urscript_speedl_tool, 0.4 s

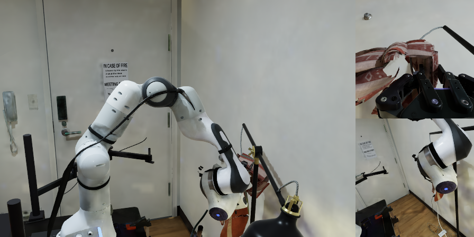R 286 603 1414, 41 -16 90, 24 -93 -28, 30. Camera 850, 0 26 96, 100 0 0

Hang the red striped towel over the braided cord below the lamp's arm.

speedl(in_tool([0.017, -0.003, -0.014, 0.07, 0.15, 0.05]), a=5)
rq_move(255)
